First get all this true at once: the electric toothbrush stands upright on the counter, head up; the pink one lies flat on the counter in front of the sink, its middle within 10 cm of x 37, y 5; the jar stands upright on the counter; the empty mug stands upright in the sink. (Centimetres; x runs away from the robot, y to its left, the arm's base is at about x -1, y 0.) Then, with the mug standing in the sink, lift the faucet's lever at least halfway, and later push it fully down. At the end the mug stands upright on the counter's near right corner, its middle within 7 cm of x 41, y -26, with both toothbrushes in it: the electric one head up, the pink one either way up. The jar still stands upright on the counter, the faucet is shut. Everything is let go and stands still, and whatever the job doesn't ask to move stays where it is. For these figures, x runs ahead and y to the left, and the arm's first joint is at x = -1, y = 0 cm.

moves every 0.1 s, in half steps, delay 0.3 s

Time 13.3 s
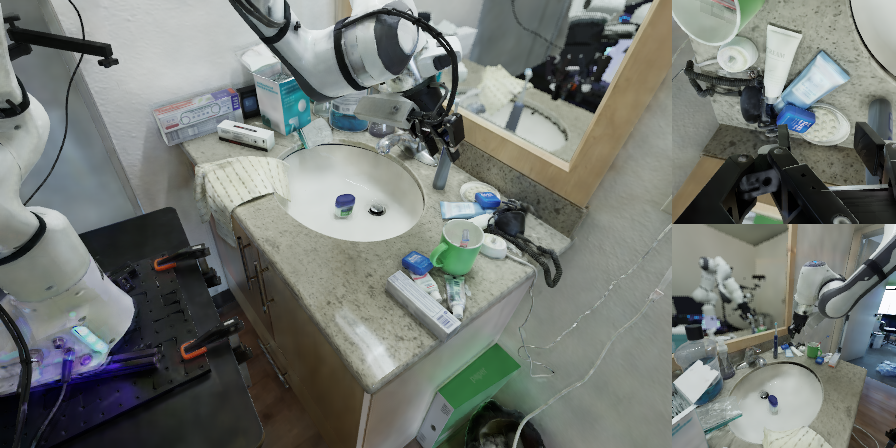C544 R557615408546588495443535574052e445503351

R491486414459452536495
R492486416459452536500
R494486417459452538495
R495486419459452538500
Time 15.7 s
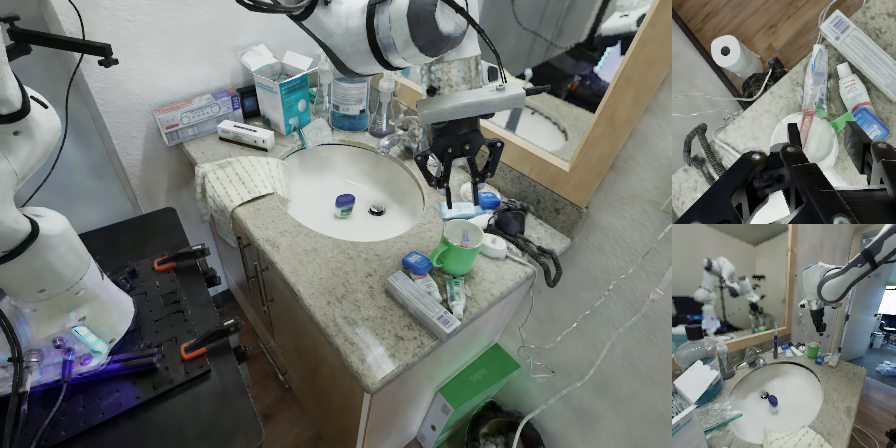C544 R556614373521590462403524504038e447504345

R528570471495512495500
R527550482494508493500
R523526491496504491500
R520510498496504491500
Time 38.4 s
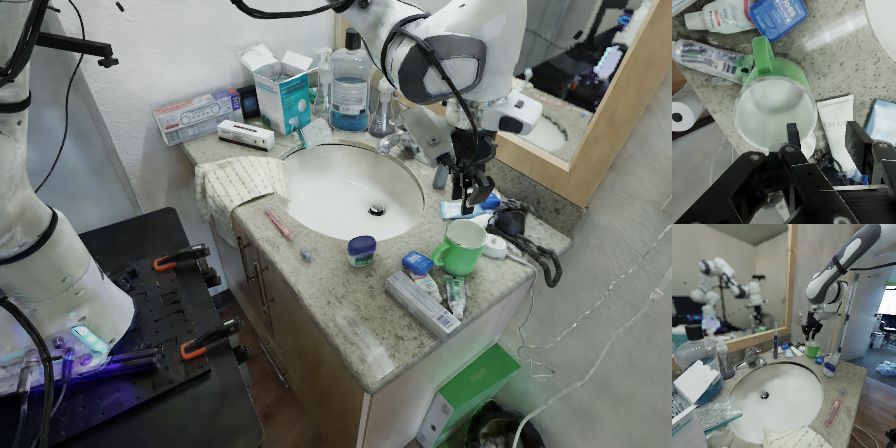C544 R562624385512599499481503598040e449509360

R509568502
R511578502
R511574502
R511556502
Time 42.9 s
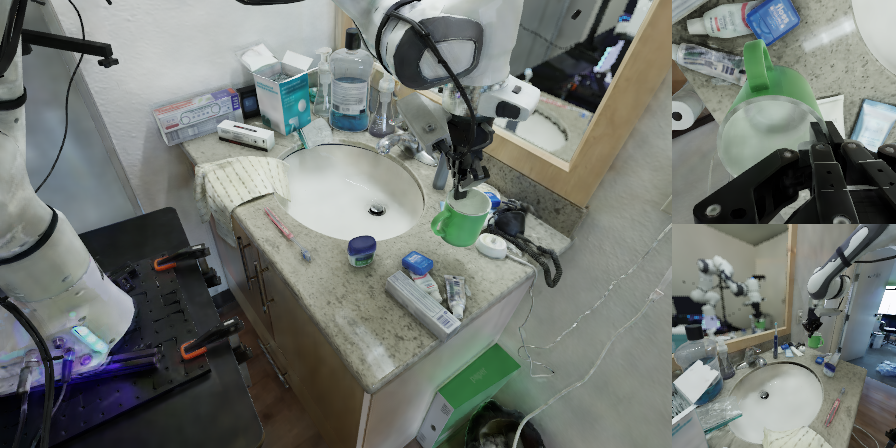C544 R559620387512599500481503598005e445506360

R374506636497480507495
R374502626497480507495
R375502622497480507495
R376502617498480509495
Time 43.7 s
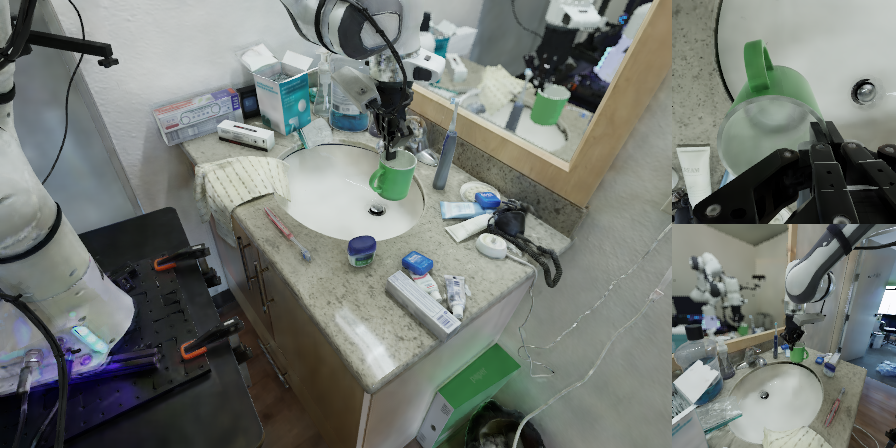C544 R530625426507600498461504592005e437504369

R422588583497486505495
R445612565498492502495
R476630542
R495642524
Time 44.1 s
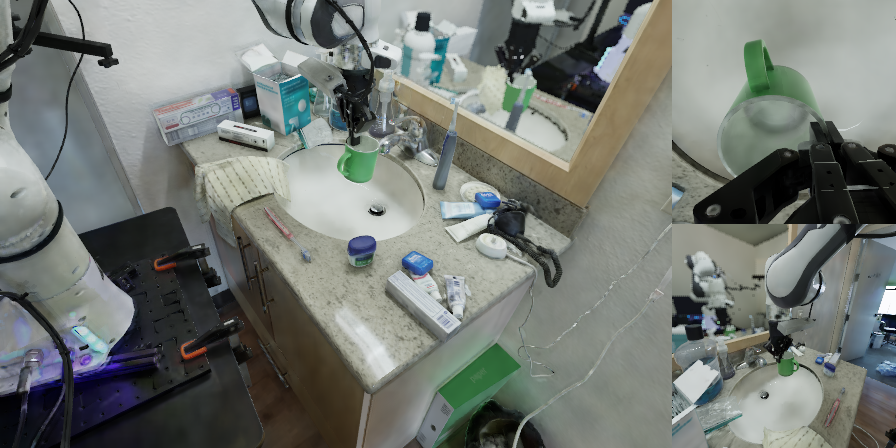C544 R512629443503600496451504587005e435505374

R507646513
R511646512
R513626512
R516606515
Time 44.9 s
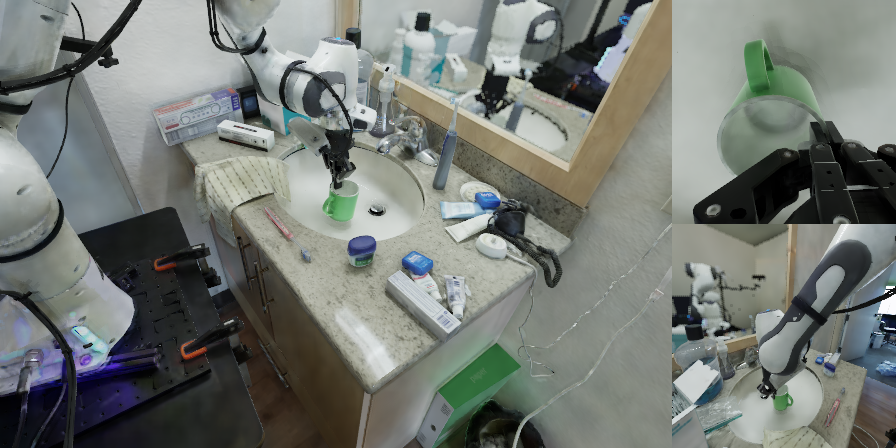C544 R505666448502600495448505585005e443521388

R515506511
R512504510
R507504505502502500539
R502506500502502500539
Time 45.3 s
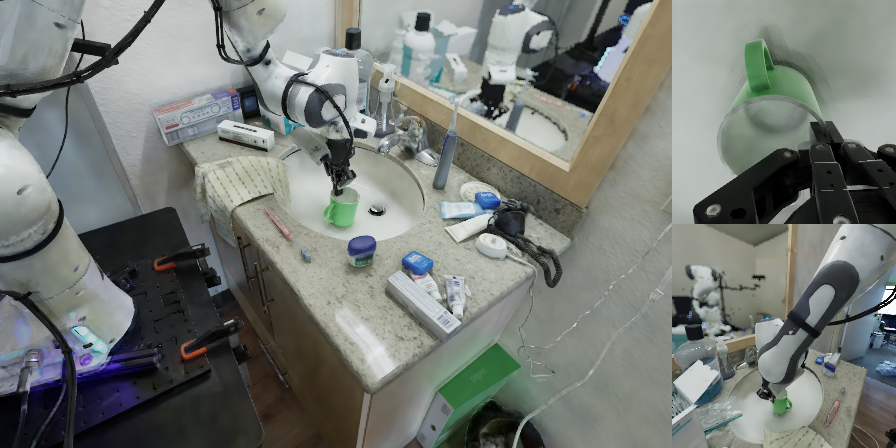C544 R505671449502600495448505585005e445525390

R498506498502502502537
R496506499502500502527
R496506499502500502518
R496506501502500502509
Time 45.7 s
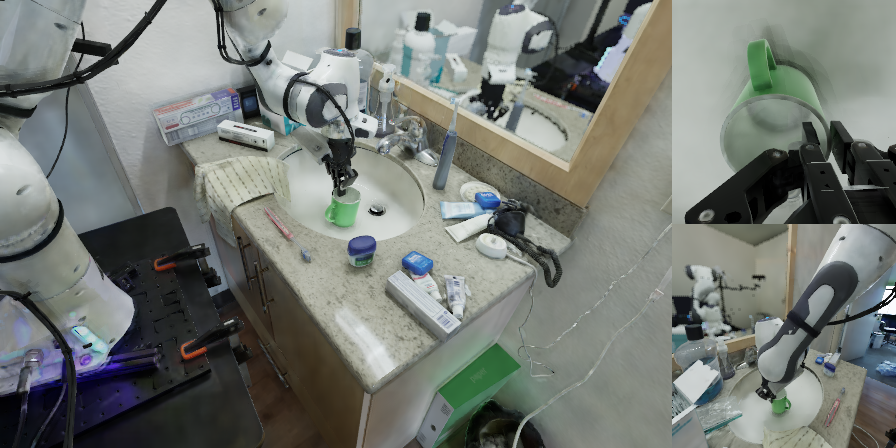C544 R506670449502600495448505585021e445525390

R494504501
R494504501
R496504501
R496504499
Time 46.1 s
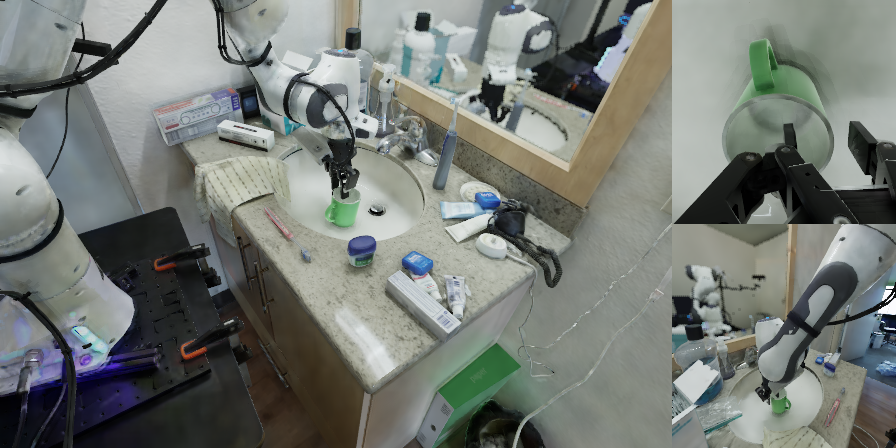C544 R506670449502600495449505586044e445526390

R498502498
hold
hold
hold
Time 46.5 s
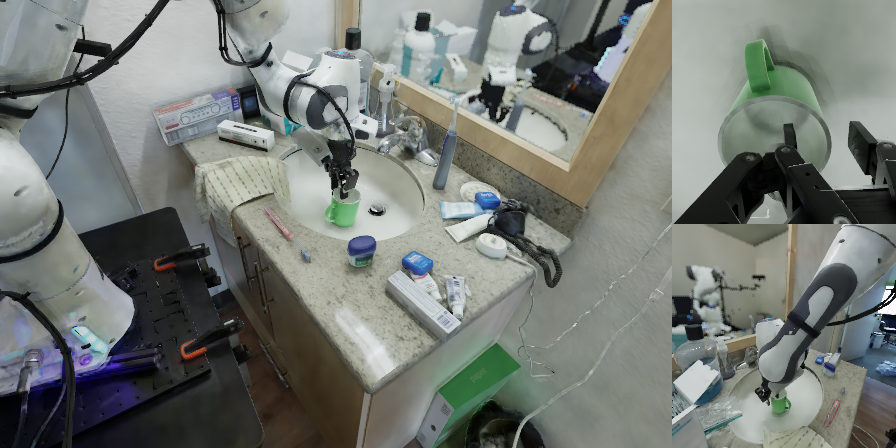C544 R506671449502600496449504586044e446526389

R502448500508498488500
R506398501516496478500
R507352496520496471500
R503322487521498467500
R507312484524498462500
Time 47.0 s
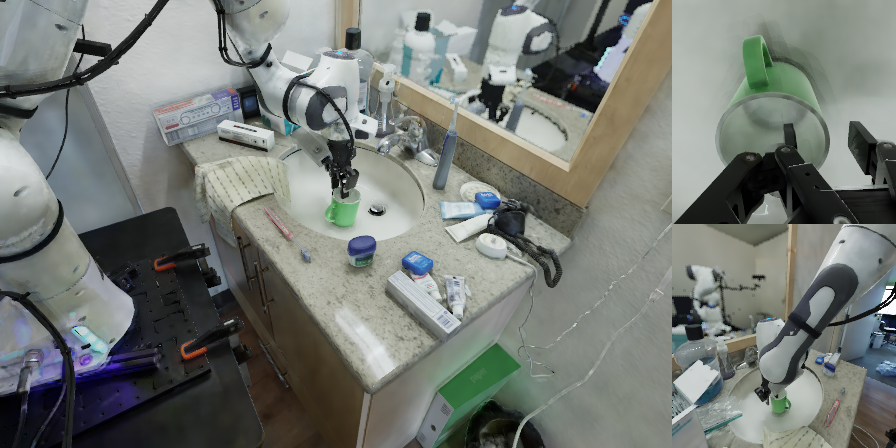C544 R507670451505600499448503585044e445524388

R509314484528498459500
R524330489528498459500
R540344495528500461500
R572376509527500463500
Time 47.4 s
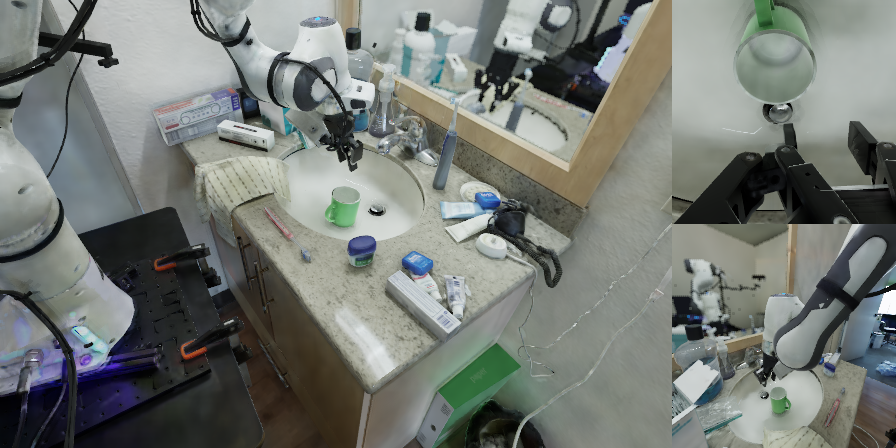C544 R513644453525596515445502584044e436510380

R599402521527500465500
R577442516518500478500
R550472512510502488500
R527490510503502493500
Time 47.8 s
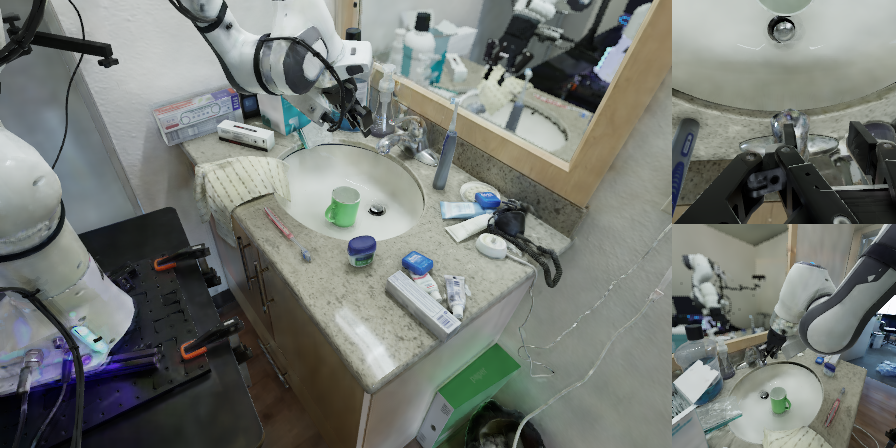C544 R522623455544585530444500583044e429503374

R519496510
R518498508
R516496509
R512496508
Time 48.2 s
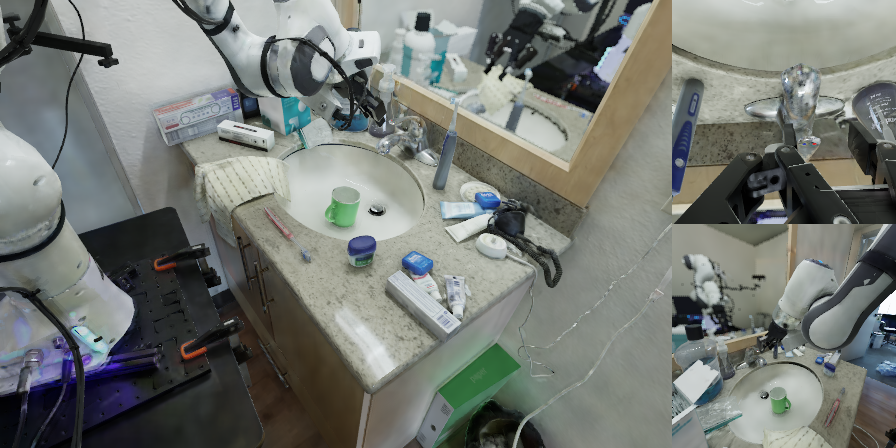C544 R526620455547582533444499583044e430503374

R508498507
R505500503
hold
hold
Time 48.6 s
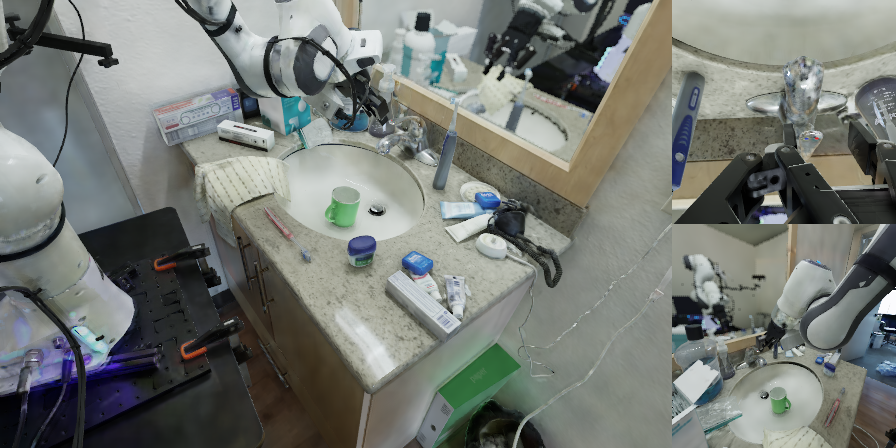C544 R528619456549581533444500583044e430504375

hold
hold
hold
hold
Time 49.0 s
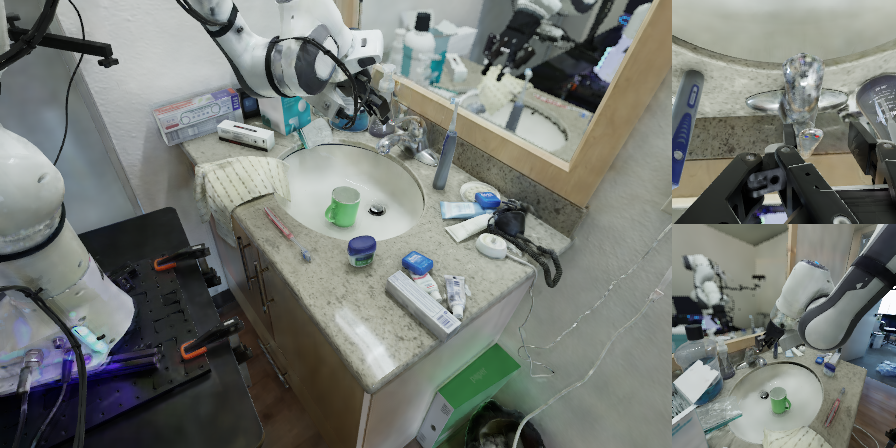C544 R529619456549581533444500583044e430504376

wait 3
R510522506500500500471
R519544514500500500471
R529558520500500500460
R536564525502500500469
R539560528504500499479
R539554528504500499489
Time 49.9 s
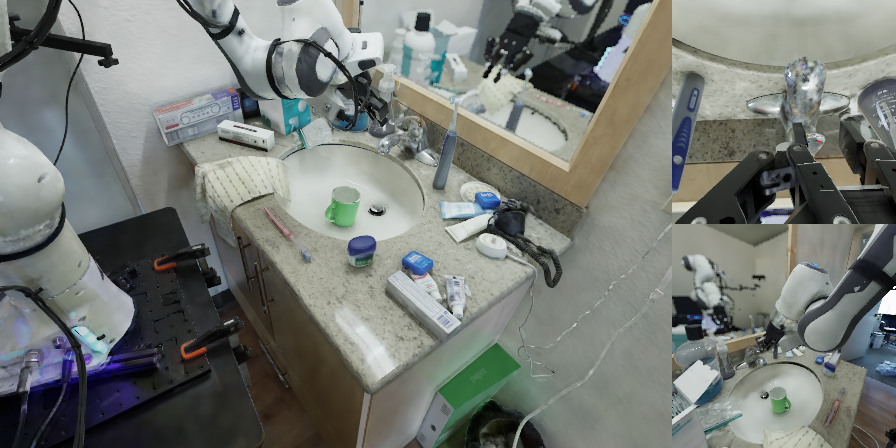C544 R530623457549582531444501583021e432506378

R530534524
R521518520
R519494520506500501500
R519476520506500501500
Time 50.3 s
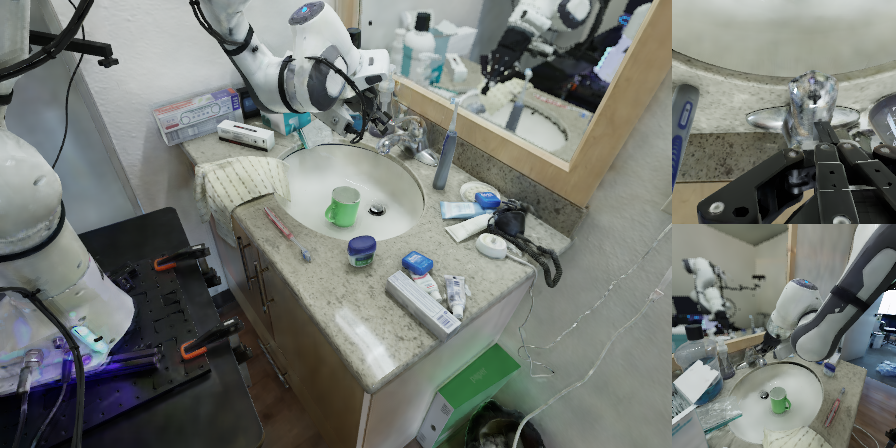C544 R533630458549582531444502583000e436511382

R523464520
R524460517
R524456517
R527450519
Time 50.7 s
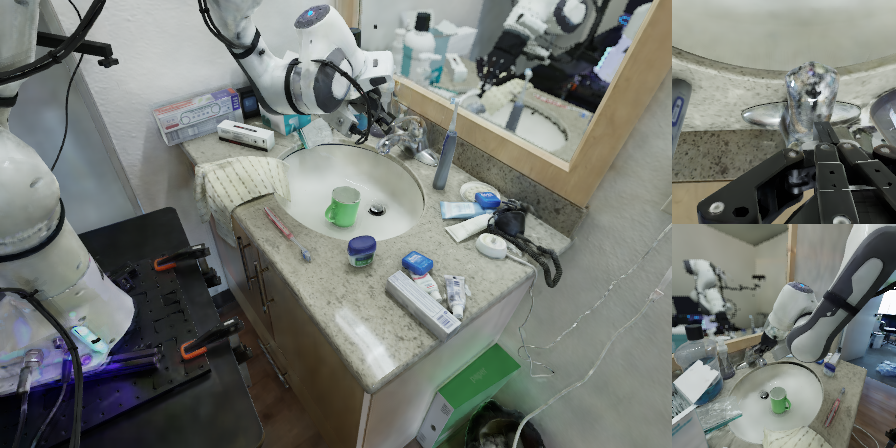C544 R536630461549581532444501583000e438513383

R521458514
R514468507
R493464495
R476454485
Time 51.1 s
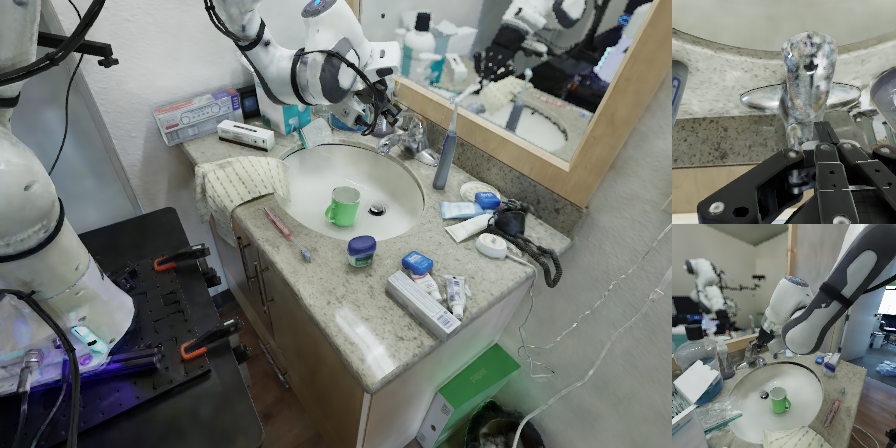C544 R539626464549581532445500584000e439513382

R469440478
R461430474
R481432488
R500438502496494501500
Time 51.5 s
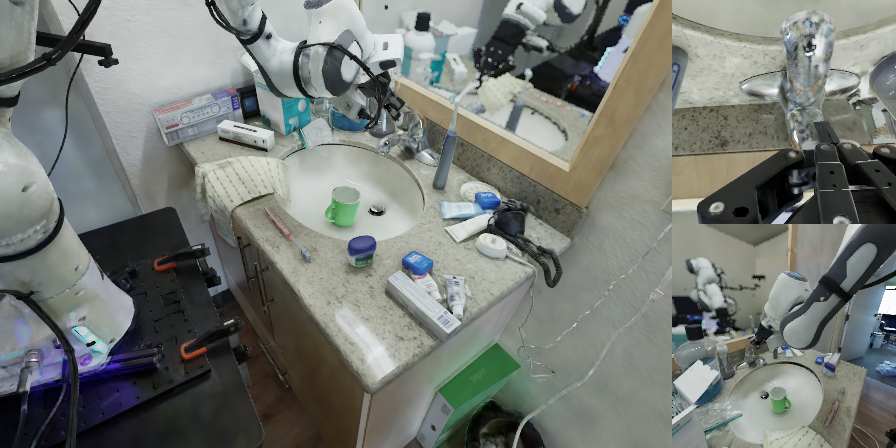C544 R540622464550580533446499584000e438512380

R519462514497494503500
R536482525
R548506530
R555526537
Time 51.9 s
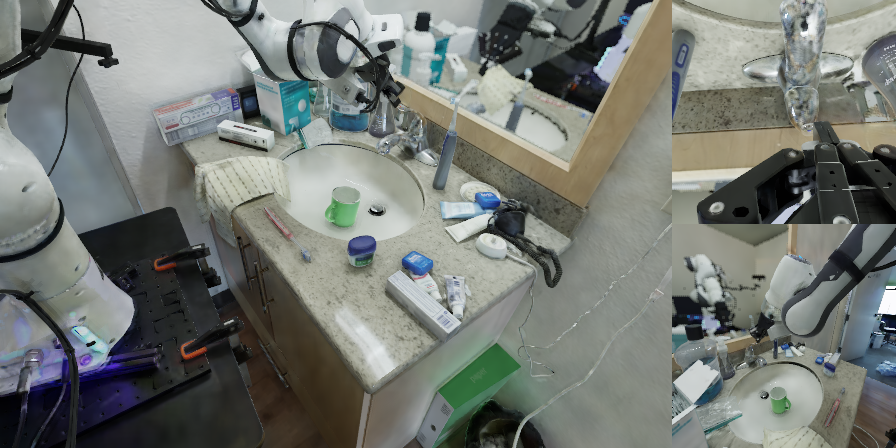C544 R539612464550580533445500584000e436508377

R542532532
R528528525
R516518517
R509506512
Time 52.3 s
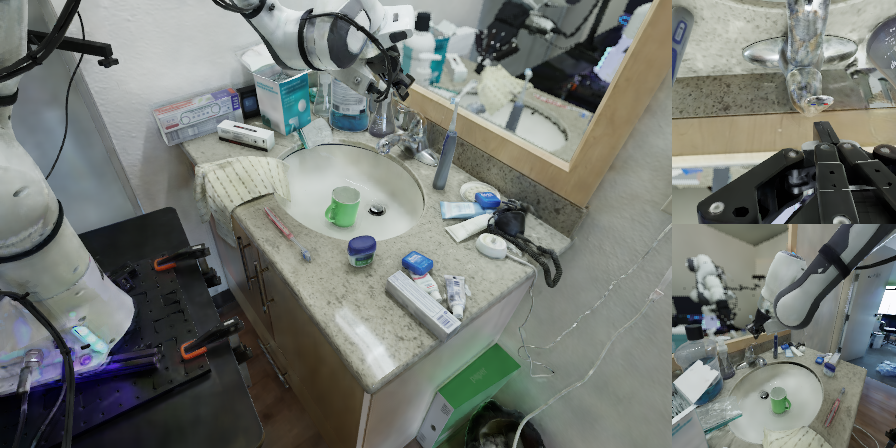C544 R544612466550581532445500584000e438509377

R504500509
R503500505
hold
hold
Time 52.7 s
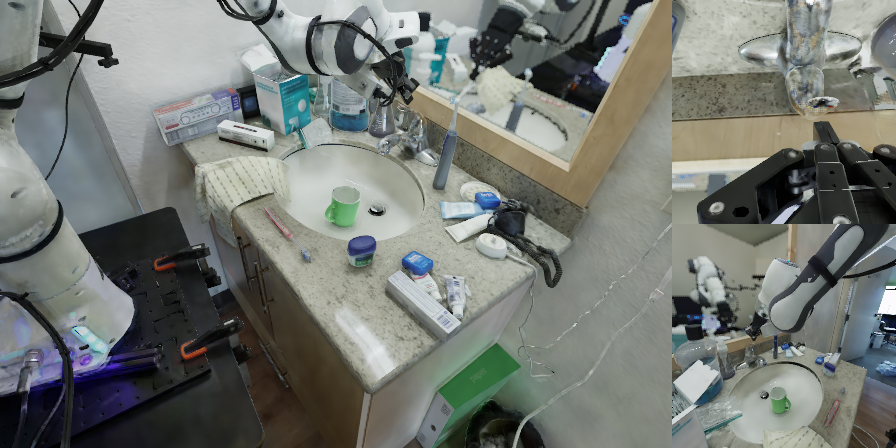C544 R547615469549581533445500584000e441513379

hold
hold
hold
hold
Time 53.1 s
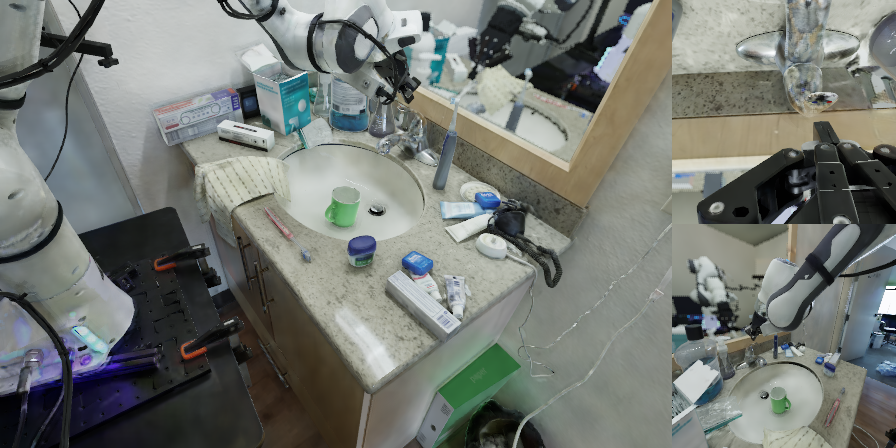C544 R547615469548581533444500583000e442513379

hold
R490510494
R483520487
R475532481
R471534480
R474526483
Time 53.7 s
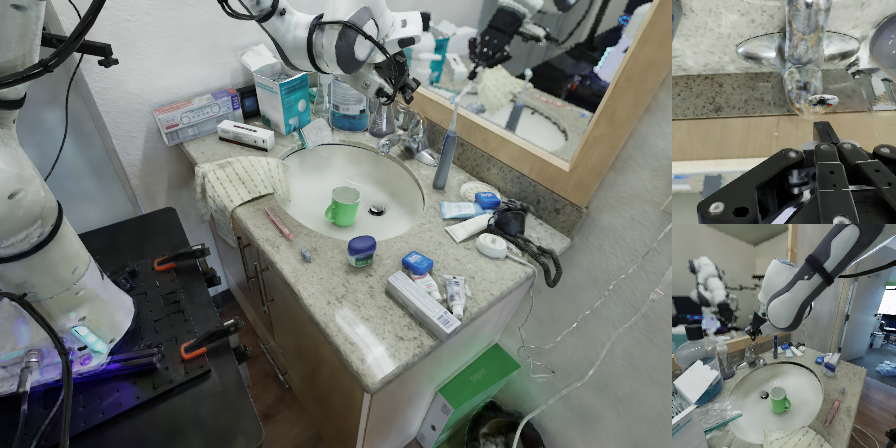C544 R547616469548582533444500583000e442513379

R476526483
R476526483
R478524482
R480522484
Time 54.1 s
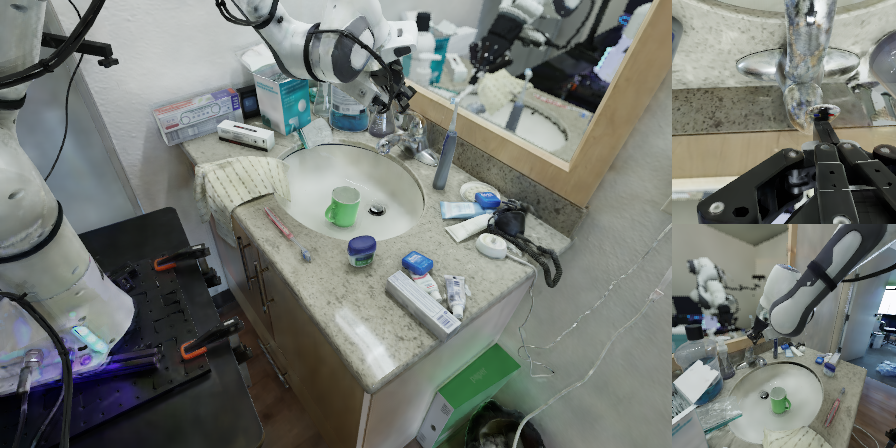C544 R545619468547582533443499582000e442513379

R481522486
R482522485
R482522485
R485518487
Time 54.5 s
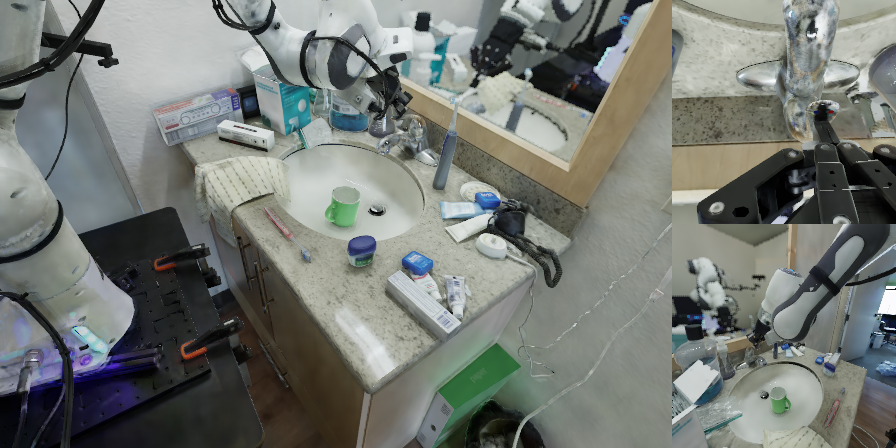C544 R543622466547582533443500582000e441513380

R487512488
R489512488
R489512488
R489512488
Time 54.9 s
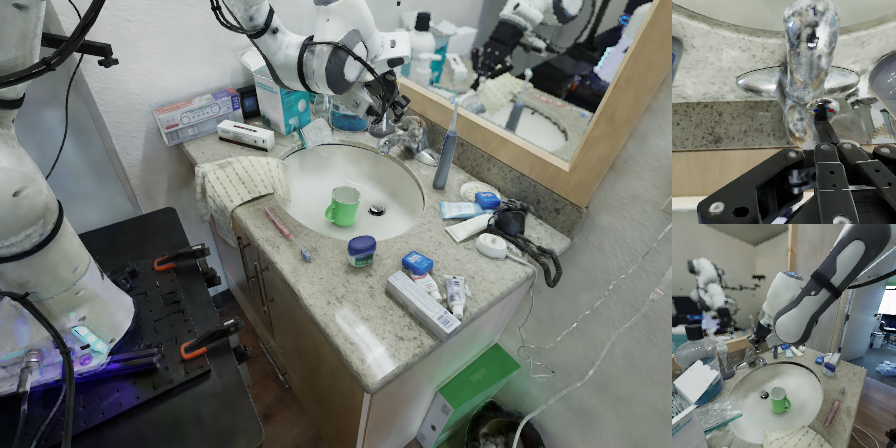C544 R542623466547582533442500582000e441513380

R489512488
R490512490
R490512490
R490512492
R490512492
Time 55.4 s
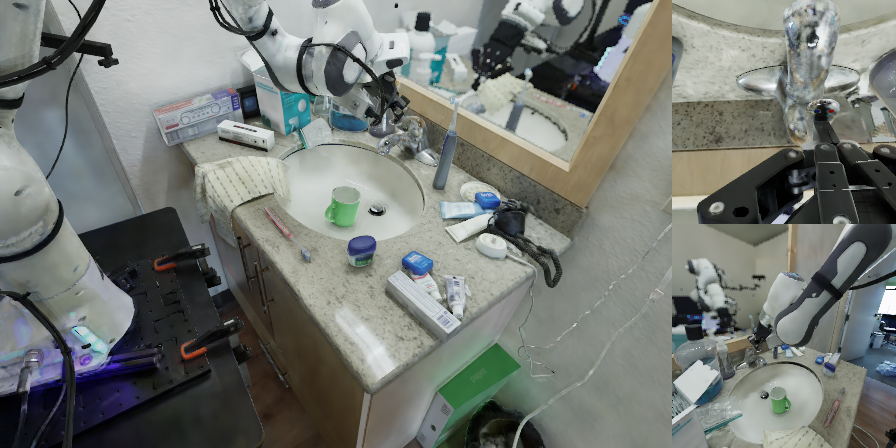C544 R542623466549581534443499582000e441513381

R490512492
R490512492
R490512492
R490512492
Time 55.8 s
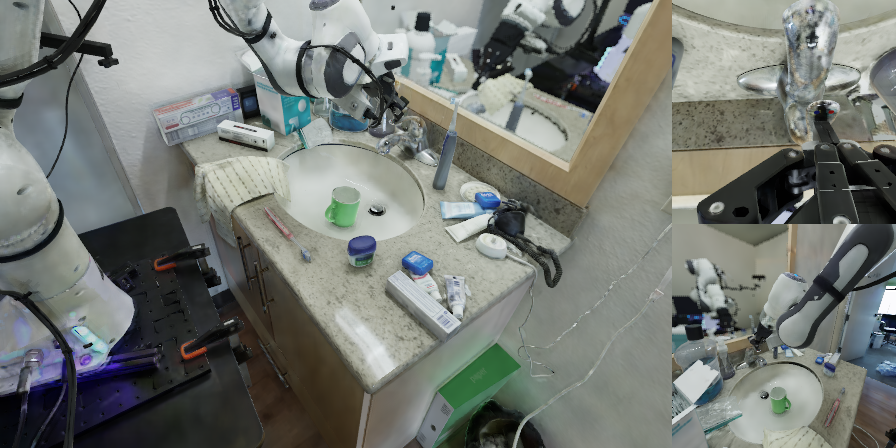C544 R542623465549580534444499583000e440513380

R490512492
R490512492
R490512492
R478486484493502508500
R467458479488502513500
R422460462482504522515
R385460452479504527515
R357474447480502531529
R345486448480502531520
R361526455481504533525
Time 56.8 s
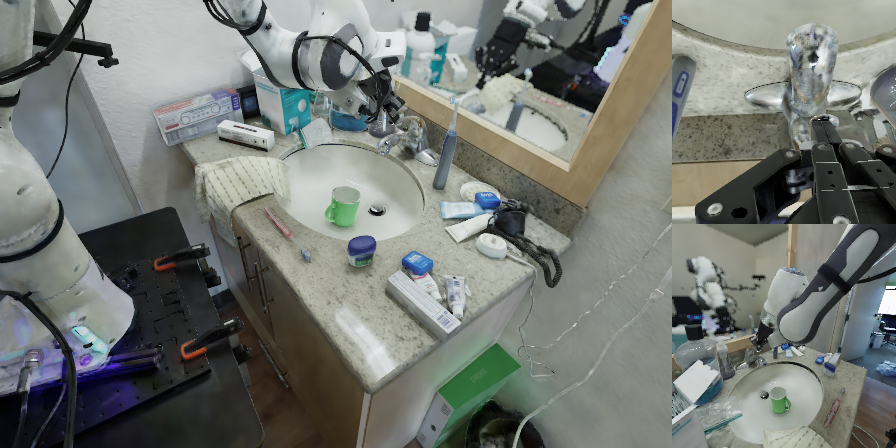C544 R535624460543587526446502584012e437509378

R383560462479504535518
R418594479479506535509
R448616495479504535500
R476634511483504534500
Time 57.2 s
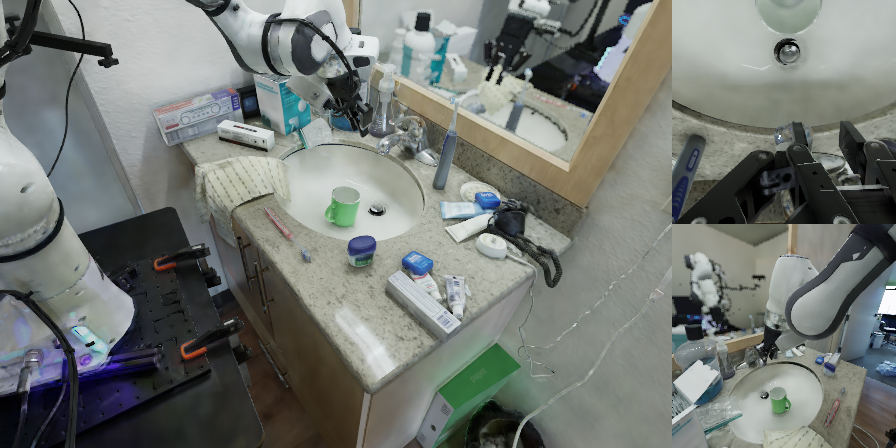C544 R516629452530594515446504584036e431504374

R497644525485502532500
R514600536491500524500
R524552542499498515500
R524508546504496509500
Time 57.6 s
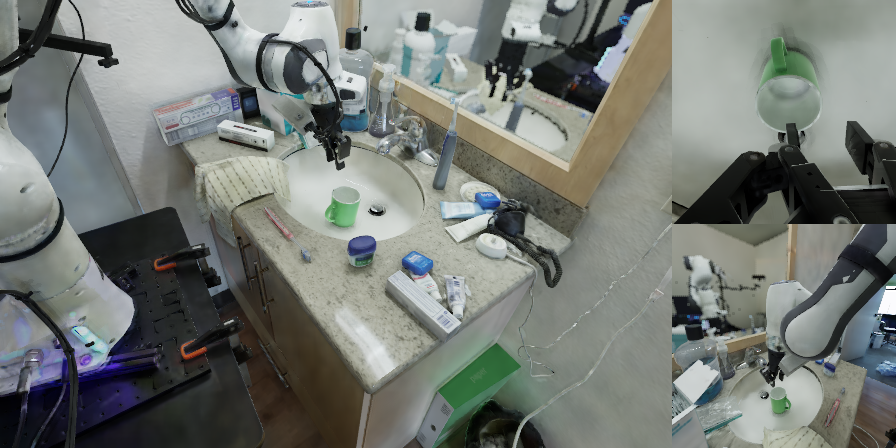C544 R503648445513599500450507586040e434508378

R522480544507496505500
R517470541507494505500
R514470538509494504500
R512476528507496505500
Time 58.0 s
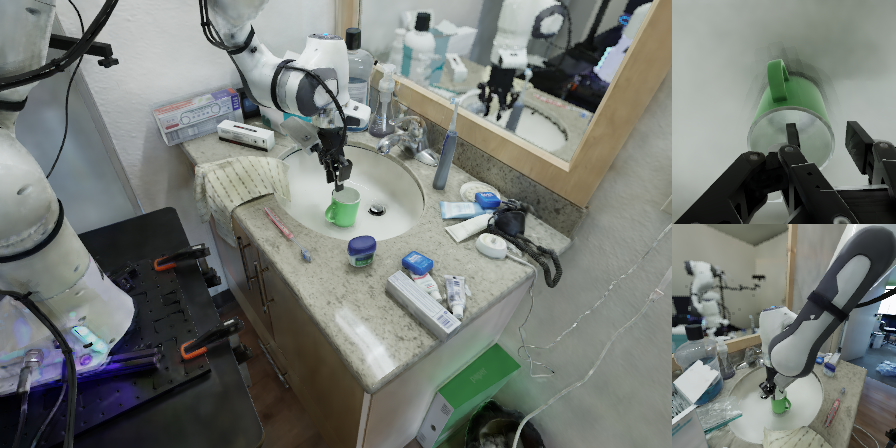C544 R503661445507600494451508587040e441517385

R510486516505496503500
R503494505
hold
R496502499
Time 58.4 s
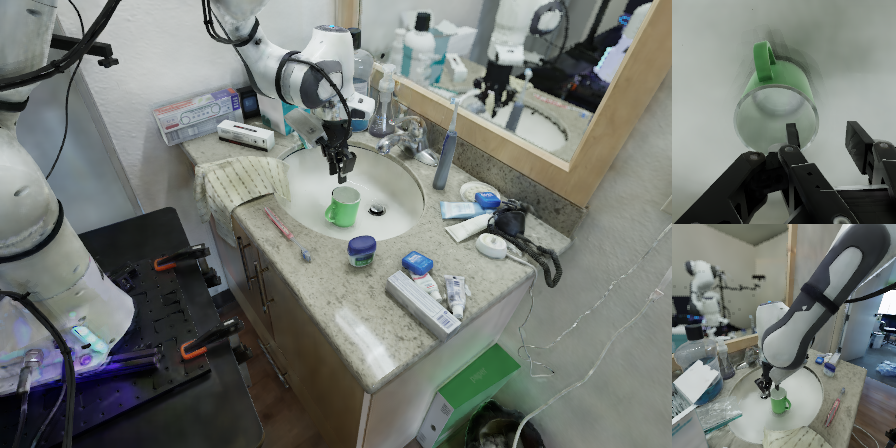C544 R505658449505600497449505586040e441517384

R496502499
R497502497
R499502496
R499502496
